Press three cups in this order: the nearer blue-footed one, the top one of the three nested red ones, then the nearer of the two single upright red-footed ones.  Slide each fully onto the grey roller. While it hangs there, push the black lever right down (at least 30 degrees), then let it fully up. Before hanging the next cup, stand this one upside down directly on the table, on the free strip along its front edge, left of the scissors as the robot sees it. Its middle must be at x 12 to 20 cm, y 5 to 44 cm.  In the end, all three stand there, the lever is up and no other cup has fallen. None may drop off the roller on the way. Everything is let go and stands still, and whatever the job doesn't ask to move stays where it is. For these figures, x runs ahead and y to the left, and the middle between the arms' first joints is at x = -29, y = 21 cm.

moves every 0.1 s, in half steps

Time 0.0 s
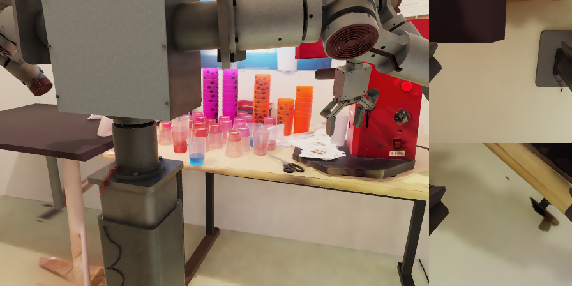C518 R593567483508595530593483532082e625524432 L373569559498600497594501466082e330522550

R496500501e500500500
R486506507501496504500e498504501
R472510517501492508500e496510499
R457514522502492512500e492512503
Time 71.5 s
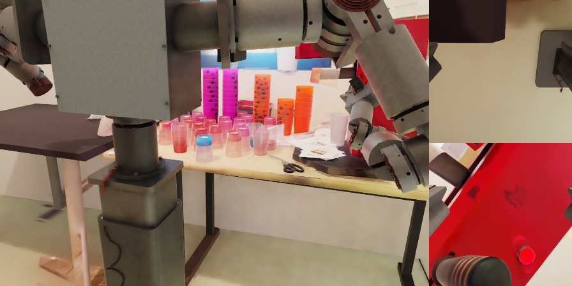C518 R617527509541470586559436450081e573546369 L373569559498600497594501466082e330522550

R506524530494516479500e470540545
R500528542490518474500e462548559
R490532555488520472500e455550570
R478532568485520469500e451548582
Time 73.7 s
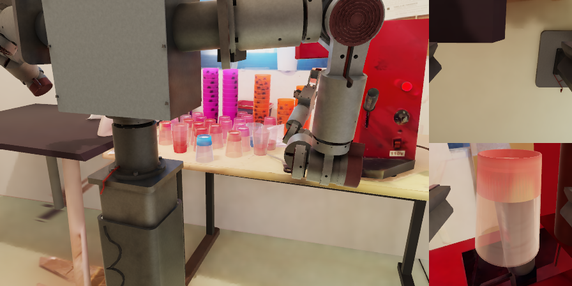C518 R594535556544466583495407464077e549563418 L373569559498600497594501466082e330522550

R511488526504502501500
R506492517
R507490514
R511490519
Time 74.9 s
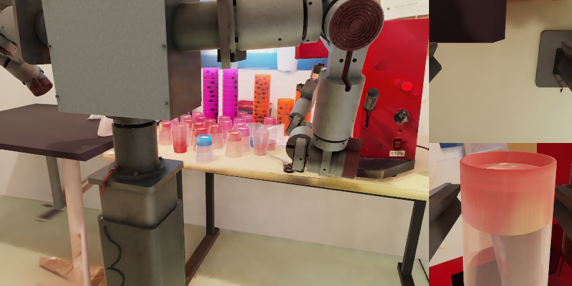C518 R599531565545465582495407463063e552563428 L373569559498600497594501466082e330522550

R500500500500500500489
R500500500500500500489
R500500500500500500489
R500500500500500500494
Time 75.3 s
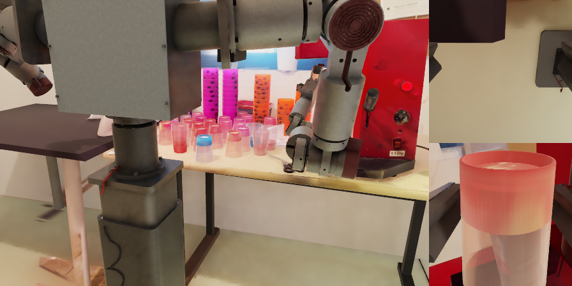C518 R599531565545465582495407463060e552563428 L373569559498600497594501466082e330522550

R500500500500500500494
R489498504500500500494
R477496508500500500504
R477496508
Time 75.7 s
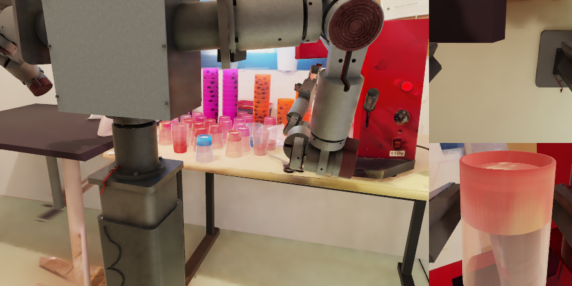C518 R597531566545465582495407463060e550562428 L373569559498600497594501466082e330522550

R477496506
R475498507
R471498508e493498509
R472498510e495498508
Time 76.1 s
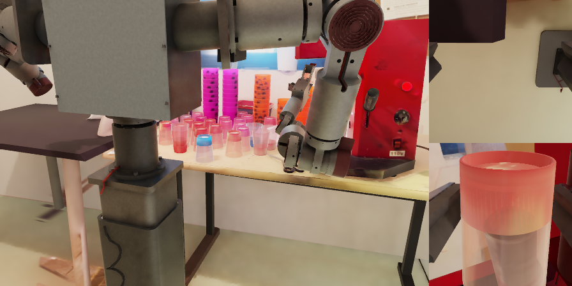C518 R592531567545465582495407463060e548562430 L373569559498600497594501466082e330522550

R476496509
R477496506
R479498506
R479500508
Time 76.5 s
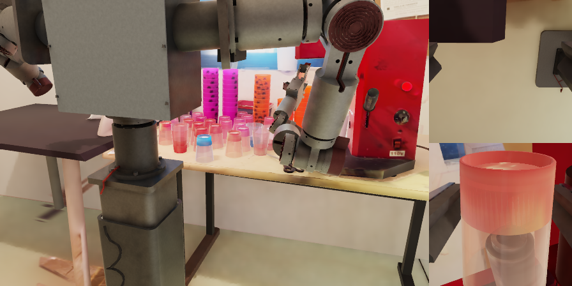C518 R587531569545465582495407463060e545561431 L373569559498600497594501466082e330522550

R481498507
R483498506
R487498505
R487498505
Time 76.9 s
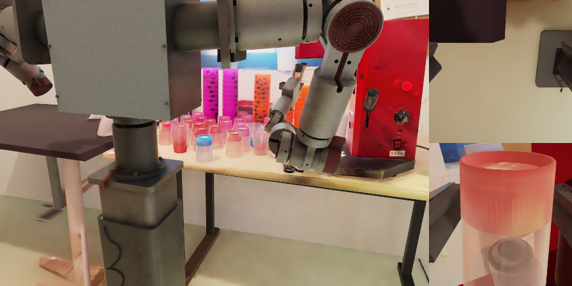C518 R584530570545465582496407463060e543560432 L373569559498600497594501466082e330522550

R488498502
R490498502e508502504
R491500503e510502505
R493500505
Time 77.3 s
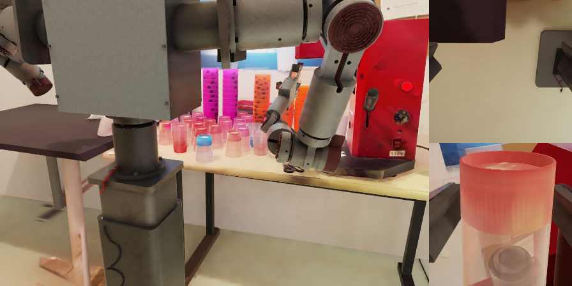C518 R581530570545465582496407463060e543560433 L373569559498600497594501466082e330522550

R492498503
R492498503
R494498502
R494498502
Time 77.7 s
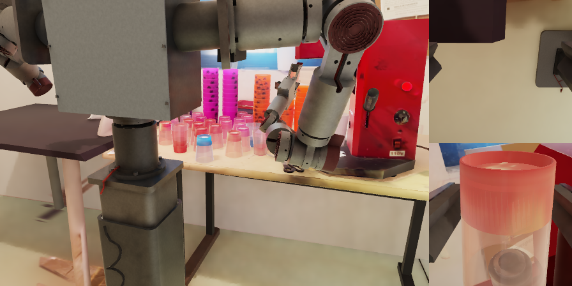C518 R580530571545465582496407463060e543560434 L373569559498600497594501466082e330522550

R494500500
R494500500
R496500501e510502503
R496500501e512502504
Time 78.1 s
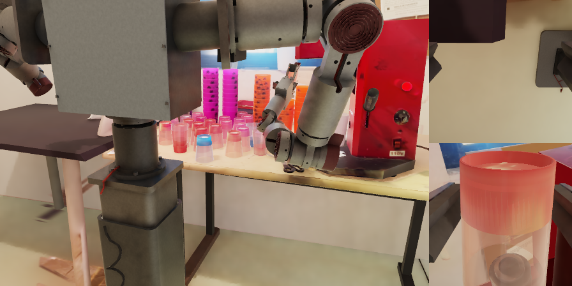C518 R579530571545465582496407463060e543560434 L373569559498600497594501466082e330522550

R496498501
R494498502
R496500501
R496500501
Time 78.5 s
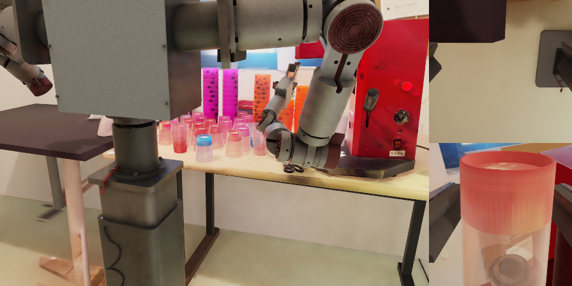C518 R579530571545465582495407463060e544560434 L373569559498600497594501466082e330522550

R494500502
R494498502
hold
Re509502501
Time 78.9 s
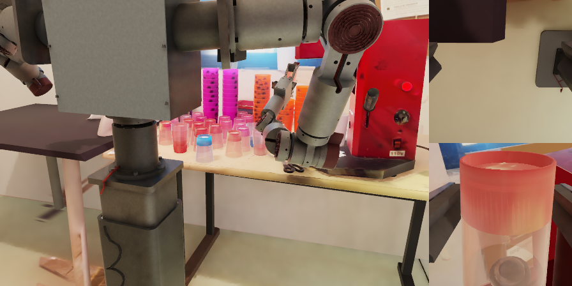C518 R578530572545465582496407463060e543560435 L373569559498600497594501466082e330522550

Re511502500
hold
hold
hold
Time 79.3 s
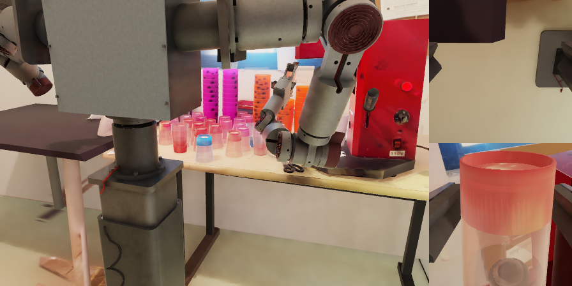C518 R577530572545465582496407463060e544560435 L373569559498600497594501466082e330522550

hold
hold
hold
hold
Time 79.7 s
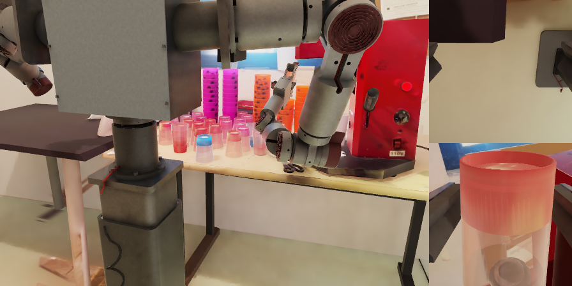C518 R577530572545465582496407463060e544560435 L373569559498600497594501466082e330522550

R496504499501498502500e505502496
R482516496502490512500e508506487
R461534493505480526500e509510473
R441552490505470538500e512512462
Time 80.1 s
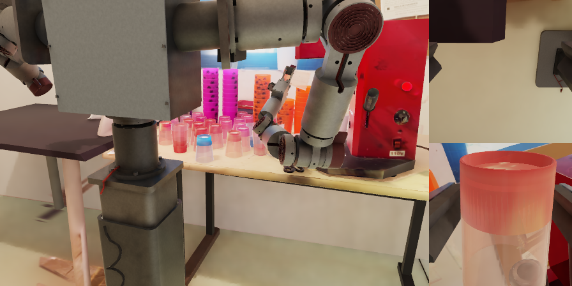C518 R571534571541468586513409460060e546562431 L373569559498600497594501466082e330522550

R420568484503462550500e516514450
R401584474500458558500e519514442
R383598464494456566500e523512434
R367608450490454572500e524510432
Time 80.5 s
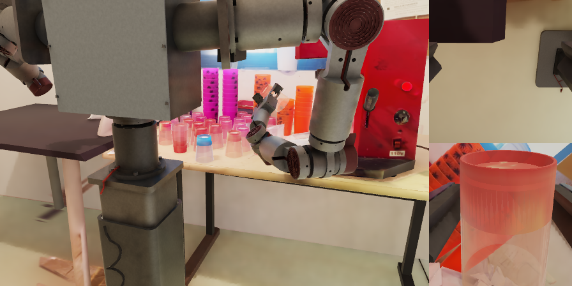C518 R549551565523483596563428472060e550564420 L373569559498600497594501466082e330522550

R356612437485454576500e526506431
R354610425480458573500e524502432
R359604415475462571500e524500436
R370592411473468565500e522498443
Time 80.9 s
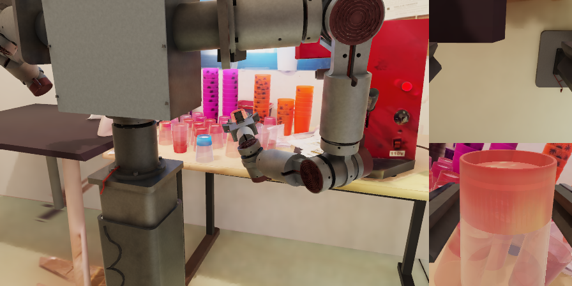C518 R522570552500501600594466500060e554565408 L373569559498600497594501466082e330522550

R388576415475474554500e519496453
R415556431480482539500e515496465
R452534456487490524500e509496478
R482512481495496510500e505498490
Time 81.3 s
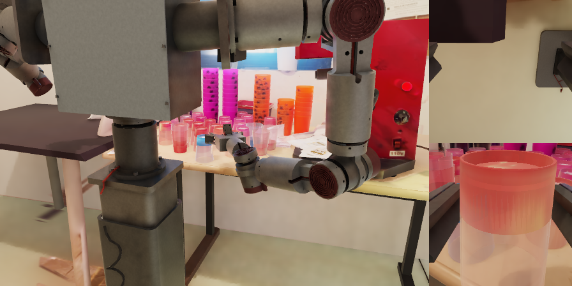C518 R504582538484513598599498517060e557564400 L373569559498600497594501466082e330522550

R496502495
hold
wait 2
R503510509
R506516517
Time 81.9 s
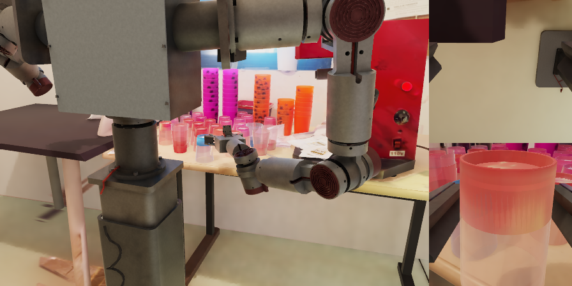C518 R504583538483513598598500517060e558564401 L373569559498600497594501466082e330522550

R508516523
R508516523
R508516523501500497500
R508516521
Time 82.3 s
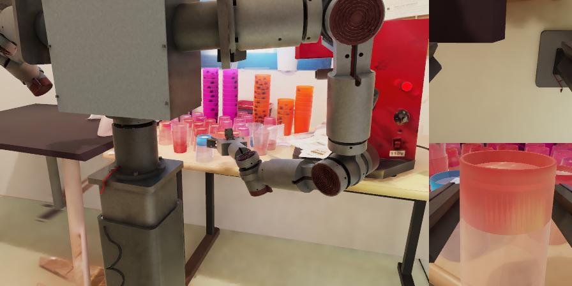C518 R505588543483513598598499517060e560565406 L373569559498600497594501466082e330522550

R505508513
R505508515
R507514519
R508516523501500497500
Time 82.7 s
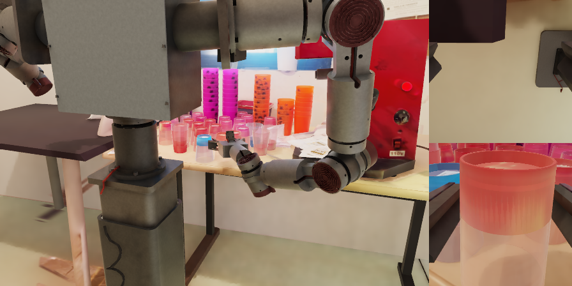C518 R507591546483513598598499517060e562566411 L373569559498600497594501466082e330522550

R506516523
R506514523
R508514523
R505508515
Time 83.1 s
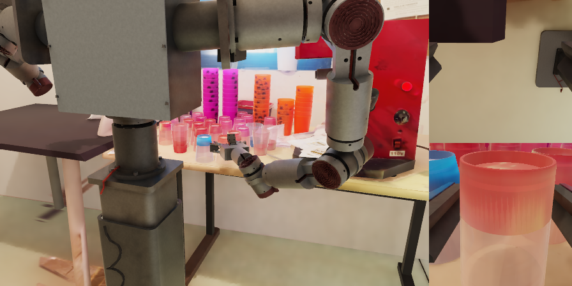C518 R508594550483513598598498517060e563566416 L373569559498600497594501466082e330522550

R502508506
R500512500
R500514500
R501512502
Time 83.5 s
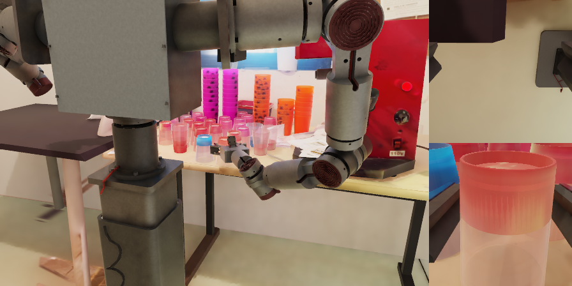C518 R508596551483512598599498517060e564566418 L373569559498600497594501466082e330522550

R501508502501498497514
R500502500501498497514
R500500500500500500511
hold
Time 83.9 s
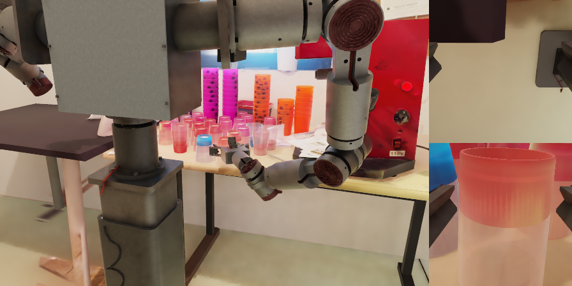C518 R509597551483512598598497518073e564566418 L373569559498600497594501466082e330522550

hold
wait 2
R501488497500500500509
R500476494500500500509
R502474493500500500507
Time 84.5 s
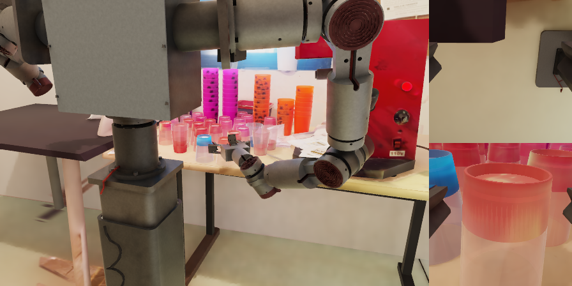C518 R508593550483512598598496518080e564566416 L373569559498600497594501466082e330522550

R502476493
R504474492
R502482493
R502484493
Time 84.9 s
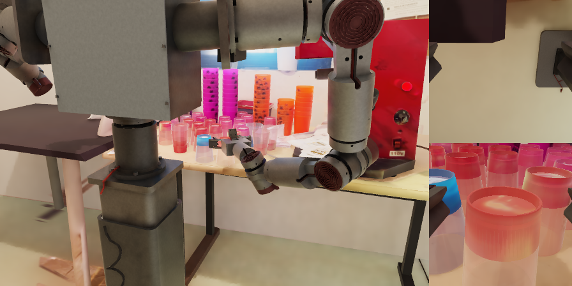C518 R509589549483512598598496518081e563566413 L373569559498600497594501466082e330522550

R502478493
R502474493
R502474493
R499474492
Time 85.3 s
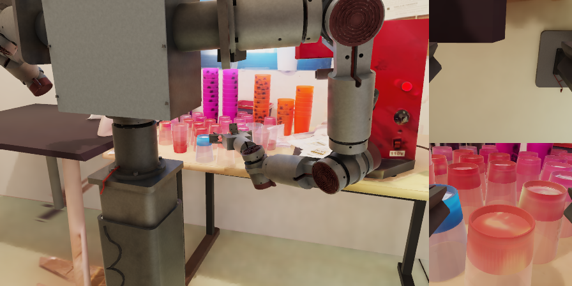C518 R509584548483512598598496518081e561565409 L373569559498600497594501466082e330522550

R500482494
R501494496
hold
hold
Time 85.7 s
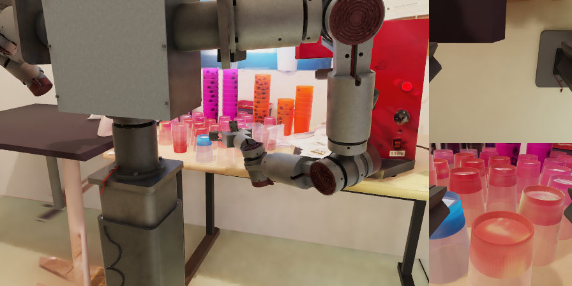C518 R509582547483512598598496518081e559565407 L373569559498600497594501466082e330522550

hold
R506500506e498500501
R527498516503504501500e499500504
R555498529504510501500e506500511
R578500538504512499500e512500515
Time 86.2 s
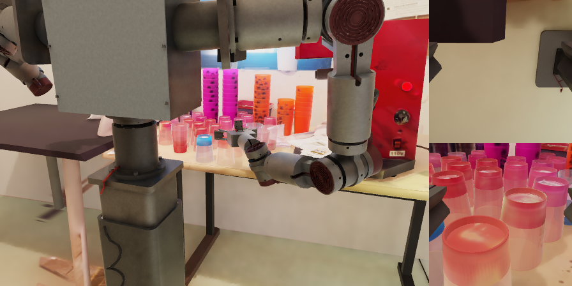C518 R515581550486511598599498514081e559565407 L373569559498600497594501466082e330522550

R595502544503512501500e515500518
R603510543502514499500e515500518
R604514539501514497500e515500518
R595514534499512498500e514500516
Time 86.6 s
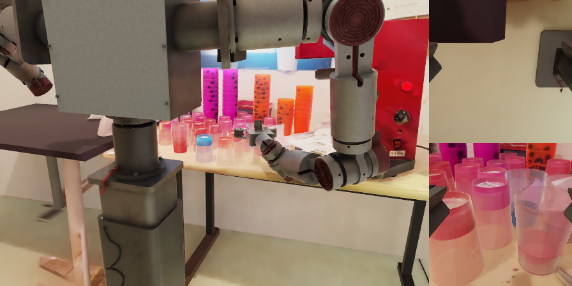C518 R537583559497510599600500503081e562565411 L373569559498600497594501466082e330522550

R577514525499510496500e511500513
R548510515499506498500e507500508
R519504506e503500503
R504500501
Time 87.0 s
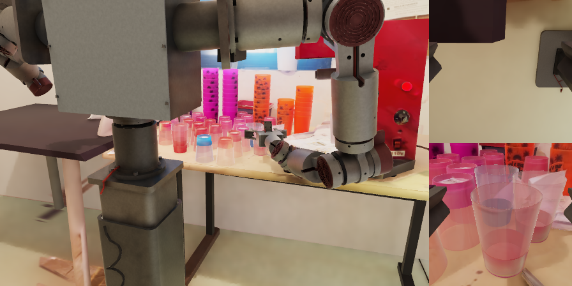C518 R546585562500510599600499500081e564565413 L373569559498600497594501466082e330522550

hold
hold
hold
R500512506
R500522513
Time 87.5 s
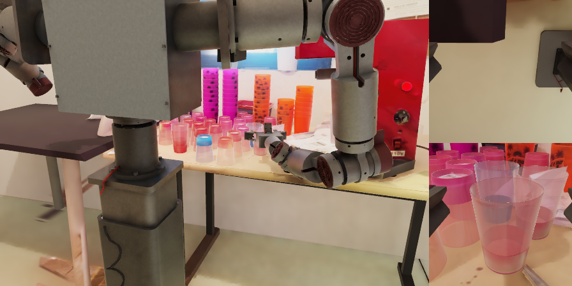C518 R546587563500511599600499500081e564565414 L373569559498600497594501466082e330522550

R500522517
R500520517
R499518515
R499510522
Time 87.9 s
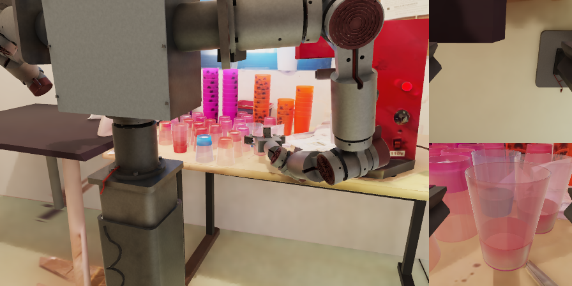C518 R546592566500511599600499500081e565565419 L373569559498600497594501466082e330522550

R499504528
R500498530
R498498530
R498500530
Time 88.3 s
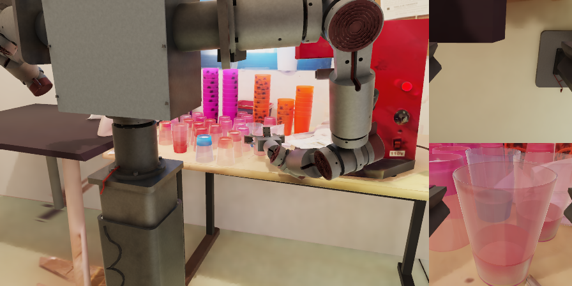C518 R546593572500511599600499500081e566565425 L373569559498600497594501466082e330522550

R498500530
R499498528
R500496517500500500494
R500496506500500500494
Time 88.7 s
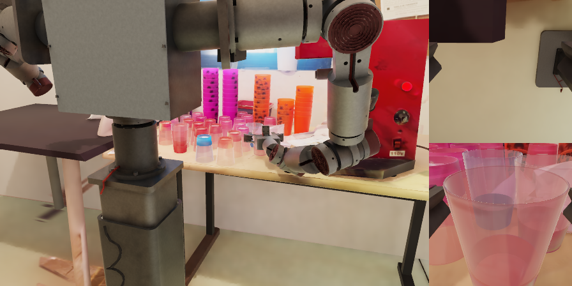C518 R546593576500511599600499500078e566564429 L373569559498600497594501466082e330522550

R498498501501500502489
R500500500500500500489
R500500500500500500489
R500500500500500500489
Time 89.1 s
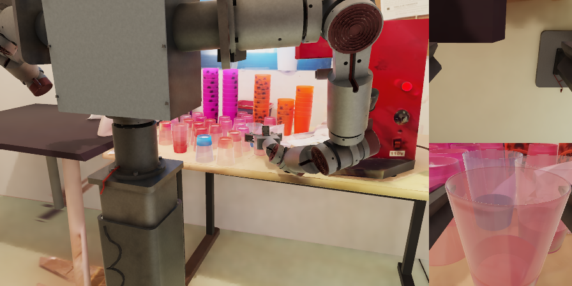C518 R546593576500511599600499500071e566564429 L373569559498600497594501466082e330522550

R500500500500500500494
R500500500500500500494
R500490494500500500494
R500480487500500500504
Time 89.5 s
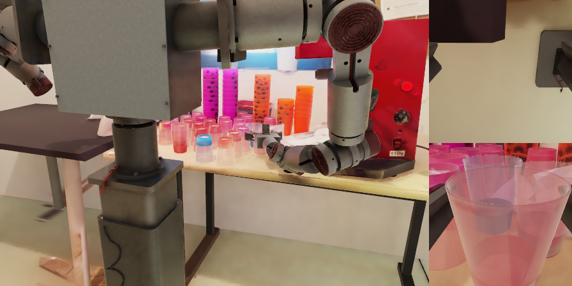C518 R546590576500510600600499500071e565564428 L373569559498600497594501466082e330522550

R500478483
R500480483
R500480483
R502486487
